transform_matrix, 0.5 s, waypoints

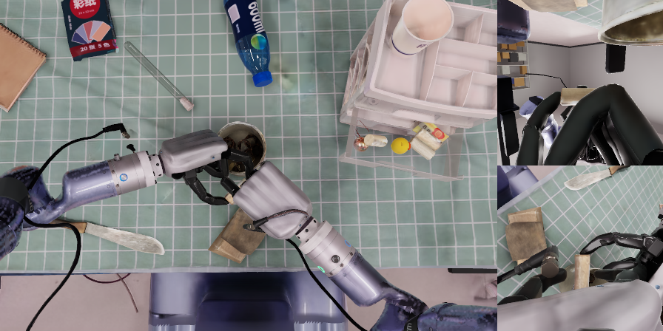R 371 0 159, 8 53 -84, 61 64 47, 36, tips 1 93 120, -12 125 145, -13 78 80, -33 85 79, -50 86 72. L 375 11 154, -66 -71 -24, 73 -68 0, 48, tips 17 90 125, 35 131 145, 29 86 80, 43 86 70, 61 88 61. Camera 347 -27 801, 11 2 -99, 3 -100 -2
right matrix: -0.791 0.606 0.083 0.371 0.549 0.644 0.532 0.000 0.269 0.467 -0.843 0.159; gripper: 0.036; thumb: 0.001 0.093 0.120; index: -0.012 0.125 0.145; middle: -0.013 0.078 0.080; ring: -0.033 0.085 0.079; little: -0.050 0.086 0.072
left matrix: 0.159 0.732 -0.663 0.375 0.177 -0.682 -0.710 0.011 -0.971 -0.004 -0.238 0.154; gripper: 0.048; thumb: 0.017 0.090 0.125; index: 0.035 0.131 0.145; middle: 0.029 0.086 0.080; ring: 0.043 0.086 0.070; little: 0.061 0.088 0.061

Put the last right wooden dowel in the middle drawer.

right matrix: -0.791 0.606 0.083 0.375 0.549 0.644 0.533 0.004 0.269 0.467 -0.842 0.151; gripper: 0.000; thumb: 0.002 0.096 0.114; index: -0.012 0.116 0.143
left matrix: 0.158 0.731 -0.664 0.374 0.175 -0.683 -0.709 0.010 -0.972 -0.004 -0.236 0.154; gripper: 0.000; thumb: 0.017 0.089 0.125; index: 0.035 0.130 0.145
